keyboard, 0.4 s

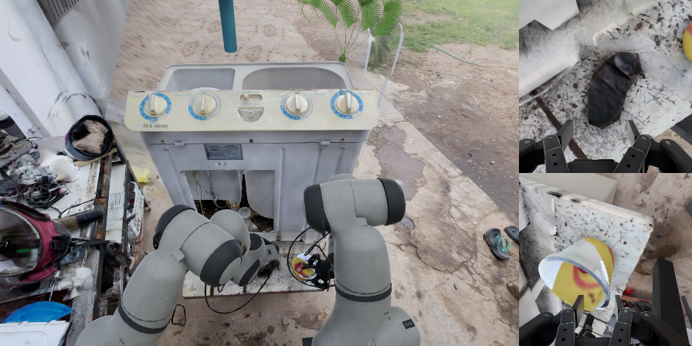R 179 1146 436, -56 82 15, 21 32 -93, 45. L -32 1198 470, 6 99 9, 84 0 -54, 75. Camera 1236, -2 74 67, 100 2 0

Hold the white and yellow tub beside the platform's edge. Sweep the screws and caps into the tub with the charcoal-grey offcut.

R> a29 r75 w6 i3 e4 l14 x1 L> a20 r71 s2
